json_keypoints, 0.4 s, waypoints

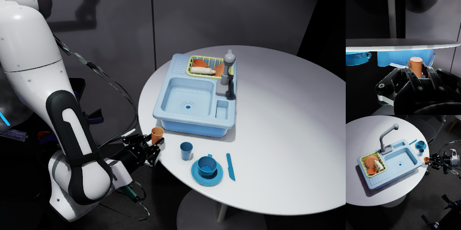R 547 -174 47, 68 73 -6, -73 68 3, 35. Camera 589 -720 686, 1 72 -70, 100 -2 0
{"arm": {"points": [465.8, -262.1, 54.4, 567.4, -193.0, 46.4, 527.0, -155.4, 48.0]}}

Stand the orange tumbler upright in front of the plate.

{"arm": {"points": [477.9, -264.2, 32.9, 566.4, -182.7, 28.8, 551.7, -169.2, 28.9]}}
